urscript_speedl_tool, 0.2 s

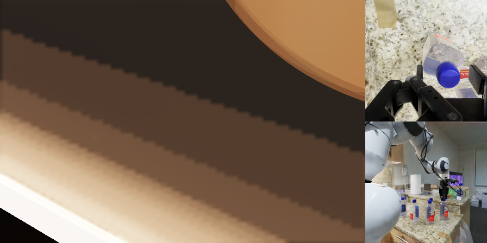R -154 570 1044, 1 100 1, 86 0 -52, 64. Camera 741, 0 63 78, 100 0 0

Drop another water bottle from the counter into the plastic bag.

speedl(in_tool([-0.002, 0.001, 0.001, -0.02, 0.01, -0.02]), a=5)
rq_move(184)
